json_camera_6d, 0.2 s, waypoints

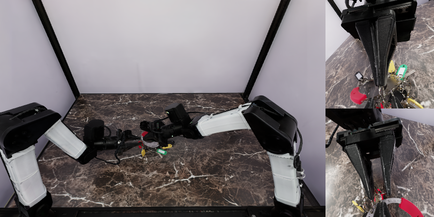R -74 132 711, -88 33 35, -6 -80 60, 2. L -109 144 719, 94 0 34, 16 89 -44, 19. Camera 656, 0 -76 -65
{"right": {"position": [-0.074, 0.132, 0.711], "rotation": [-0.479, -0.504, -0.719, -0.058, -0.799, 0.599], "gripper": 0.002}, "left": {"position": [-0.109, 0.144, 0.719], "rotation": [0.298, -0.464, -0.834, 0.155, 0.886, -0.437], "gripper": 0.019}}

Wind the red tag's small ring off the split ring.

{"right": {"position": [-0.074, 0.131, 0.711], "rotation": [-0.478, -0.503, -0.720, -0.058, -0.800, 0.597], "gripper": 0.000}, "left": {"position": [-0.111, 0.146, 0.717], "rotation": [0.297, -0.466, -0.834, 0.155, 0.885, -0.439], "gripper": 0.018}}
